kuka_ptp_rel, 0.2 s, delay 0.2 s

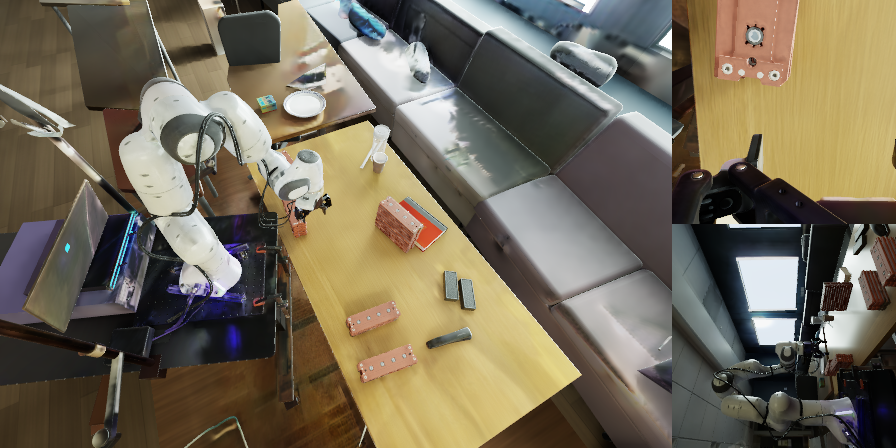R joints 36 8 -7 -153 0 160 95, 361 200 157, -1 0 -100, 92 39 -1, 89. Camera 379 -481 1173, 6 53 -84, 100 -10 1

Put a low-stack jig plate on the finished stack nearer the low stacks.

PTP_REL {A1 2.72, A2 0.53, A3 1.21, A4 0.08, A5 -0.20, A6 0.25, A7 6.08}
GRIP(89.2)
